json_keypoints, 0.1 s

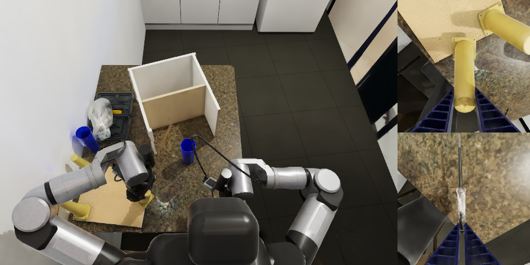R 226 -83 86, -7 17 -98, 71 -68 -17, 9. L 272 209 179, 0 2 -100, 83 -56 -1, 32. Camera -33 40 1172, 49 -3 -87, -3 -100 2
{"right": {"points": [235.2, -103.7, 203.5, 215.9, -73.0, 88.1, 236.8, -93.0, 83.0]}, "left": {"points": [271.7, 206.9, 299.0, 293.9, 194.2, 178.9, 250.3, 223.4, 179.2]}}

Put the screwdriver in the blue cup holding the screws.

{"right": {"points": [248.9, -103.4, 210.2, 230.6, -72.6, 95.2, 243.9, -86.9, 91.0]}, "left": {"points": [275.8, 230.9, 298.0, 292.2, 221.3, 177.8, 260.0, 244.5, 178.1]}}
